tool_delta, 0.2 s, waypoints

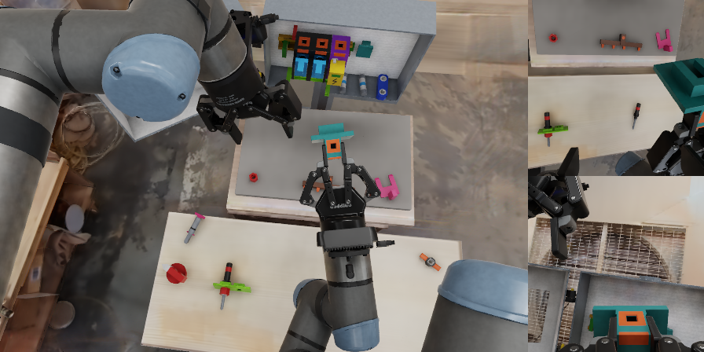R 101 588 265, -9 -25 96, 99 -15 6, 27. L -16 548 274, 32 93 -19, 94 -33 -6, 87. Camera 1769, -3 94 35, 100 3 0

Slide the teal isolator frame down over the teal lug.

R485548571485478509473 L470439486501543526501
